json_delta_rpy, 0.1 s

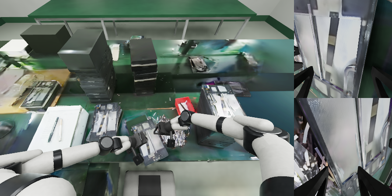R 358 -47 32, -6 59 -80, -10 80 59, 42. L 296 56 37, 20 -46 -86, -35 79 -50, 87. Camera 115 15 751, 58 0 -81, 0 -100 -1

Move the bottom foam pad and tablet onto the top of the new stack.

{"left": {"position": {"x": 0.2, "y": 0.1, "z": 0.4}, "grip": 0.96}}
